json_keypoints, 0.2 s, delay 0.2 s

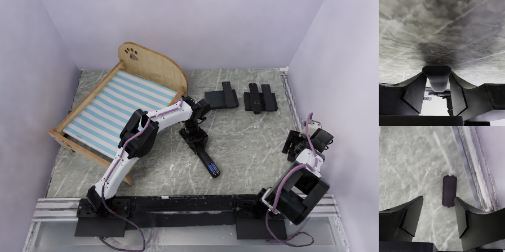R 242 -471 63, 64 -20 -74, -33 -95 -3, 59. L 262 -68 15, -20 -13 -97, 53 -85 1, 41. Camera -168 -15 958, 50 -1 -86, 1 -100 2
{"right": {"points": [165.4, -446.6, 152.1, 254.8, -433.2, 63.8, 229.0, -508.0, 61.9]}, "left": {"points": [286.0, -52.2, 132.0, 278.2, -94.1, 15.7, 246.0, -42.4, 15.2]}}

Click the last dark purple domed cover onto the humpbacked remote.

{"right": {"points": [155.9, -462.7, 141.4, 251.0, -455.4, 58.4, 223.5, -530.2, 58.5]}, "left": {"points": [286.1, -52.2, 131.9, 267.5, -76.6, 15.5, 256.9, -59.7, 15.3]}}
